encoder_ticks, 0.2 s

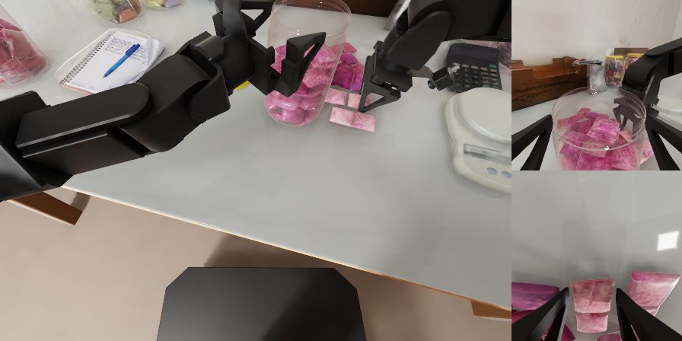R joints -93 43 112 -86 98 -29 -59, 580 -206 16, 4 14 -99, -96 28 0, 47. L joints 53 -33 -72 121 54 30 -8, 543 -24 183, 65 -76 10, -76 -65 0, 97. Torso joints 180. Base. Camera 216 24 357, 49 0 -87, 0 -100 1
995,2535,3319,1064,3167,1719,1378,47,2652,1672,1224,3429,2667,2394,1959,97,180,0,0,2048

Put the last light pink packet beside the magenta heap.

983,2541,3317,1062,3146,1716,1350,48,2652,1672,1224,3429,2667,2394,1959,100,180,0,0,2048
